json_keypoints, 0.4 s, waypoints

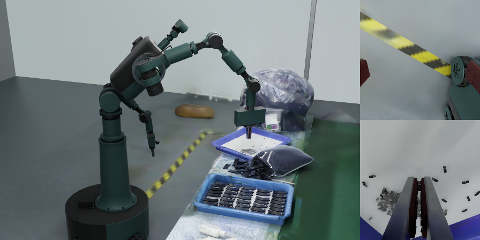R 741 -340 64, 1 0 -100, 98 20 0, 2. L 300 411 -334, 10 1 -99, 2 -100 -1, 86. Base. Camera 154 -2238 864, 12 93 -34, 99 -13 0
{"right": {"points": [740.4, -339.9, 184.2, 730.4, -342.2, 64.2, 751.8, -337.8, 64.3]}, "left": {"points": [288.2, 410.5, -214.4, 301.0, 358.5, -334.1, 299.4, 464.5, -333.4]}, "base": [0.0, 0.0, 0.000]}

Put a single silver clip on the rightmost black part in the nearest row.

{"right": {"points": [755.3, -464.8, 215.5, 752.8, -468.7, 95.2, 772.3, -473.0, 96.6]}, "left": {"points": [287.8, 410.9, -214.4, 300.7, 358.7, -334.0, 299.0, 464.7, -333.5]}, "base": [0.0, 0.0, 0.002]}
